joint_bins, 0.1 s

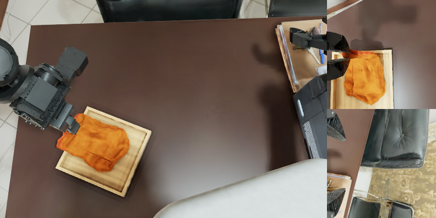R joints -22 -8 -12 -111 34 66 61, 595 -327 196, 77 24 -59, 30 -96 0, 92. L joints -110 61 -124 -108 136 61 47, 355 301 120, 4 8 -100, -44 -89 -8, 10. Camera 146 64 831, 33 -1 -94, -4 -100 0

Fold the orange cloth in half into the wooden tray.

128 128 128 128 128 128 128 255 128 125 125 122 137 117 144 0
